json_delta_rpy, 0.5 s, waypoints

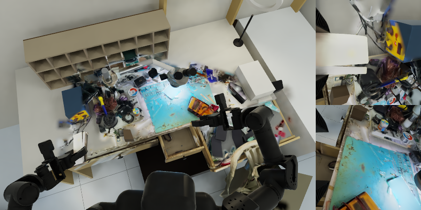R 455 -161 124, 16 72 -68, 53 -64 -55, 80. L 277 411 139, 62 -24 -75, 16 -90 42, 70. Camera 49 40 1222, 41 0 -91, 3 -100 2

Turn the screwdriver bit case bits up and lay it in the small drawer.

{"right": {"position": {"x": -58.8, "y": 46.6, "z": 14.4}, "rotation": {"roll": 26.3, "pitch": 7.0, "yaw": -16.8}}, "left": {"position": {"x": 50.9, "y": -175.5, "z": 29.2}, "rotation": {"roll": -25.8, "pitch": -7.2, "yaw": -4.5}, "grip": 0.31}}
